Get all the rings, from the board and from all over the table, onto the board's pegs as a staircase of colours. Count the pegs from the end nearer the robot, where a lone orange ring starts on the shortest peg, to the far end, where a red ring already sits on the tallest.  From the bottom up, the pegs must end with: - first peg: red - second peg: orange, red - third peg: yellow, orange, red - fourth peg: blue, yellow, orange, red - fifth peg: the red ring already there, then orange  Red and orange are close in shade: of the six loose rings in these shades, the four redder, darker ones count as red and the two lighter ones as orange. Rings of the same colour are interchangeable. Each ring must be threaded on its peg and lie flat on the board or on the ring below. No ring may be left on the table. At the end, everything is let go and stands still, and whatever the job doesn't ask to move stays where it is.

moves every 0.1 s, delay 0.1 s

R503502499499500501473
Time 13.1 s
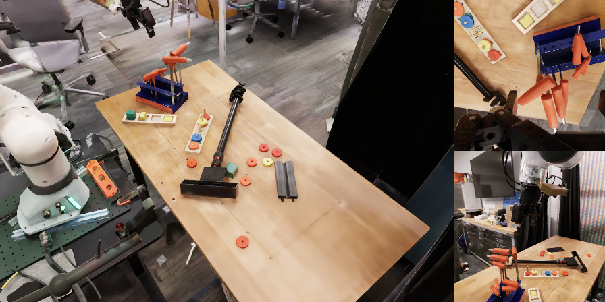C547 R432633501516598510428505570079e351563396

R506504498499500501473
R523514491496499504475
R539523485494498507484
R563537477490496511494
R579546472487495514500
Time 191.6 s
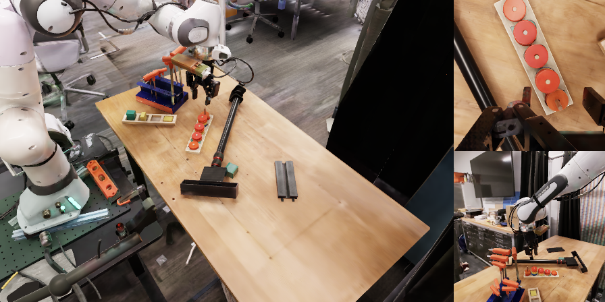C547 R476689483488598483420500560053e400571424

hold
hold
hold
hold
hold
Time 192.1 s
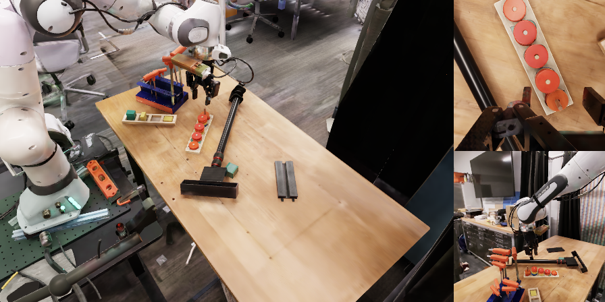C547 R476689483488598483420500560053e400571424

done
